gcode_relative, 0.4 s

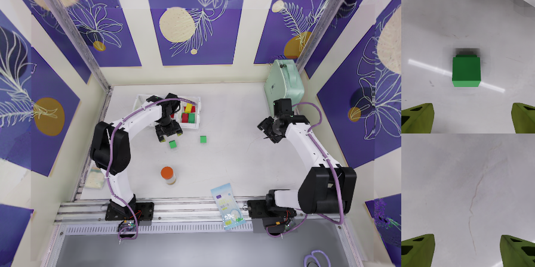R 317 -314 124, 41 -1 -91, -66 -69 -29, 50. L 326 138 82, 0 -4 -100, 37 -93 4, 60. Camera -112 -8 853, 51 0 -86, -2 -100 -1

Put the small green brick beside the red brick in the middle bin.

T1 G91 G1 X0.0 Y0.0 Z0.0 A0.0 B0.0 C0.0 S50.4
T2 G91 G1 X3.0 Y-0.6 Z-9.4 A0.4 B-0.7 C-0.2 S60.0
